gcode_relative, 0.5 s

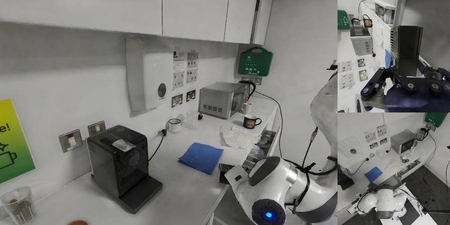R 357 178 68, 39 -77 -50, -20 46 -86, 59. Camera 226 789 590, 61 -71 -36, -76 -65 0

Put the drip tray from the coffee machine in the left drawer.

G91 G1 X-32.1 Y-60.4 Z-9.3 A0.9 B0.8 C-13.1 S18.3
